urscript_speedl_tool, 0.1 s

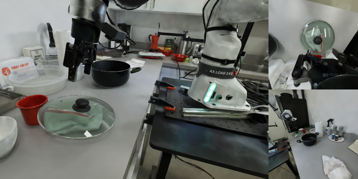R -158 167 392, -18 98 -8, -14 -11 -98, 89. Camera 352, 3 45 89, 100 -7 0

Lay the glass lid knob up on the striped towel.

speedl(in_tool([0.000, 0.000, 0.000, 0.00, 0.00, 0.00]), a=5)
rq_move(0)
